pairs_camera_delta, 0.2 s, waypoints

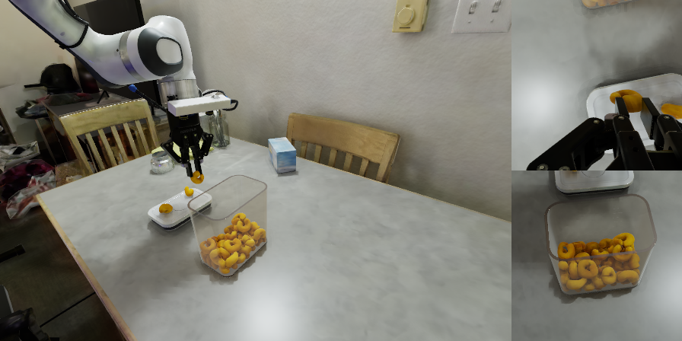R -158 0 700, 12 96 27, -78 26 -57, 20. Camera 451, -6 -88 -46

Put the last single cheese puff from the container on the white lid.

position x=-2 y=+25 z=+35 rotation rx=+0.8 ry=-0.7 rz=-0.1 grip=-1
